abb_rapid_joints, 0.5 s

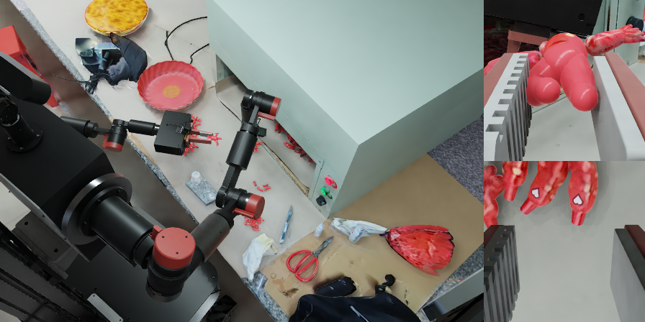R joints 155 -97 -105 -46 14 98 76, 549 -160 87, 20 10 -98, -83 -50 -22, 27. L joints -97 -87 152 -86 9 -1 -17, 433 -79 154, 47 -88 -3, -88 -47 0, 18. Camera -122 -639 1248, 43 33 -84, 61 -79 0
T_ROB_R: MoveAbsJ [155.1,-96.6,-105.0,-45.9,14.1,97.6,75.7], vmax, fine, tool0;
T_ROB_R: g_MoveTo 26.6;
T_ROB_L: MoveAbsJ [-96.9,-87.3,152.2,-86.4,9.2,-1.0,-16.6], vmax, fine, tool0;
T_ROB_L: g_MoveTo 17.9;

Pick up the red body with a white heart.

T_ROB_R: MoveAbsJ [156.6,-98.4,-105.0,-41.5,9.7,96.4,79.9], vmax, fine, tool0;
T_ROB_R: g_MoveTo 27.2;
T_ROB_L: MoveAbsJ [-96.7,-87.6,152.2,-86.5,9.2,-1.0,-16.6], vmax, fine, tool0;
T_ROB_L: g_MoveTo 12.6;
